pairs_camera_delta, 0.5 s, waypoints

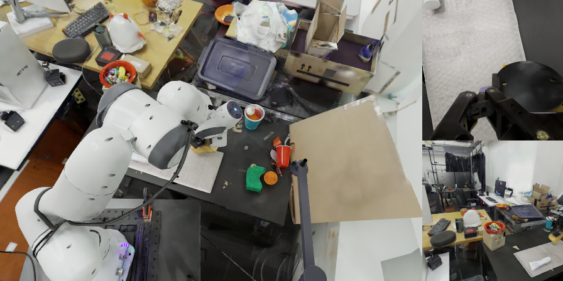R -62 -5 1233, -43 30 85, 50 -71 50, 60. Camera 1213, 0 -46 -89

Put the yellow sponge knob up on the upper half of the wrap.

position x=-37 y=+50 z=-36 rotation rx=+19.6 ry=-33.0 rz=+7.1 grip=-40
